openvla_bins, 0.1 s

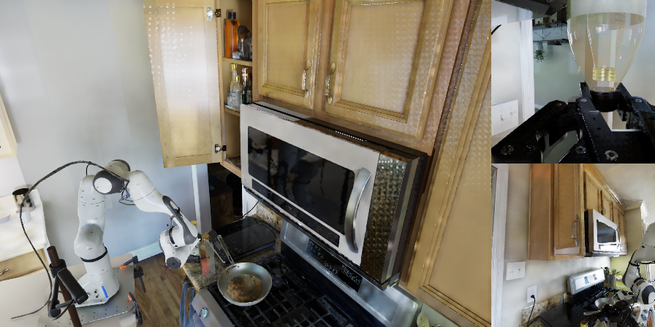R -293 382 1752, 9 -20 98, -100 -2 9, 29. Camera 1243, -1 -91 -41

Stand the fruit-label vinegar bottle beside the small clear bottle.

128 128 128 128 128 128 15
